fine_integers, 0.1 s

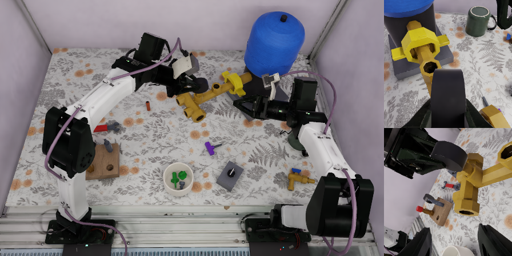R 321 -172 251, 37 89 -27, 48 -43 -77, 38. L 395 -43 246, 11 -86 -50, -99 -13 0, 22. Camera -161 4 956, 49 -4 -87, -1 -100 4
32073,-17184,25071,-18926,-2423,-7239,3781,39451,-4315,24646,16981,-14925,9869,2176

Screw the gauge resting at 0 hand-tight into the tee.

32064,-17174,25090,-18919,-2432,-7232,3848,37546,-3734,23182,14819,-16631,7695,0
